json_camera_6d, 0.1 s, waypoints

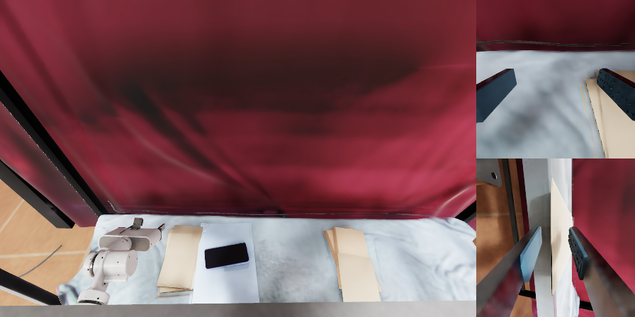R 390 523 681, -19 -50 84, 3 -86 -51, 30. L -340 262 870, 4 1 100, 100 2 -4, 94. Base. Camera 865, -1 -71 -70
{"right": {"position": [0.390, 0.523, 0.681], "rotation": [-0.982, 0.066, -0.177, 0.033, -0.862, -0.506], "gripper": 0.030}, "left": {"position": [-0.340, 0.262, 0.870], "rotation": [0.022, -1.000, 0.008, 0.999, 0.021, -0.038], "gripper": 0.094}, "base": [0.000, 0.000, 0.000]}

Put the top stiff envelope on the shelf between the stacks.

{"right": {"position": [0.388, 0.521, 0.681], "rotation": [-0.982, 0.064, -0.175, 0.032, -0.867, -0.497], "gripper": 0.012}, "left": {"position": [-0.340, 0.262, 0.870], "rotation": [0.022, -1.000, 0.008, 0.999, 0.021, -0.039], "gripper": 0.094}, "base": [0.000, 0.000, 0.000]}
